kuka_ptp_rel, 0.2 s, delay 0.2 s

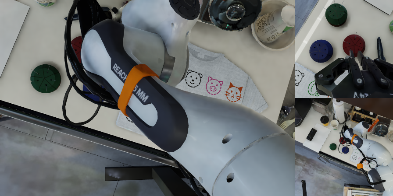R joints 16 32 8 -108 34 142 75, 575 319 256, -7 43 -90, 99 17 0, 17. Camera 439 300 1010, 1 -15 -99, 1 -99 15

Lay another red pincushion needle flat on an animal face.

PTP_REL {A1 0.64, A2 -0.07, A3 -0.71, A4 0.00, A5 0.54, A6 -0.18, A7 -0.33}
GRIP(16.9)
